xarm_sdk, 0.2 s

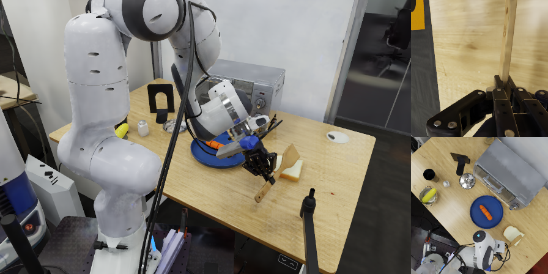R 243 -396 76, -34 -53 -78, 37 68 -63, 9. Camera -505 -272 736, 82 9 -56, 11 -99 0
arm.set_servo_cartesian([242.8, -396.3, 76.0, -141.0, -2.3, 149.9])
arm.set_gripper_position(83)

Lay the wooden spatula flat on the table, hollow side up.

arm.set_servo_cartesian([231.7, -436.5, 68.7, -134.8, -2.4, 145.8])
arm.set_gripper_position(0)
